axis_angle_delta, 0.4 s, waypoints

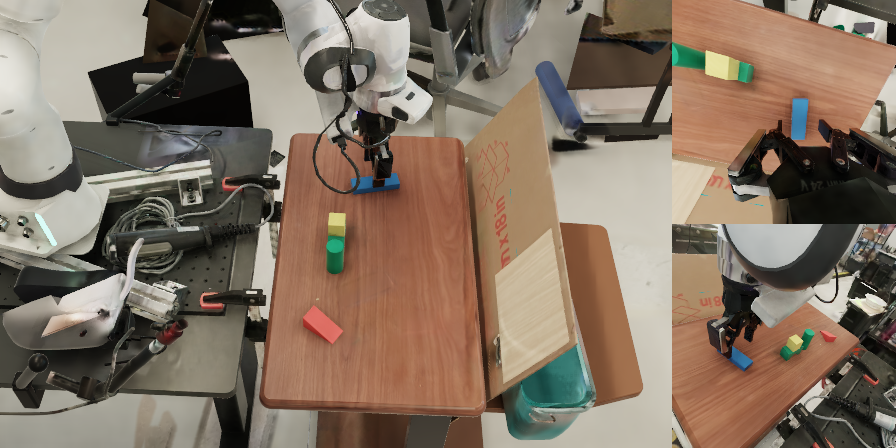R 536 165 46, -1 -3 -100, -27 96 -2, 66. Camera 546 -842 1080, -5 64 -76, 100 8 0

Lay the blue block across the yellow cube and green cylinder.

position: 0.3 0.3 -3.2; rotation: 0.71 -0.25 -0.66 2.2; gripper: 6.6
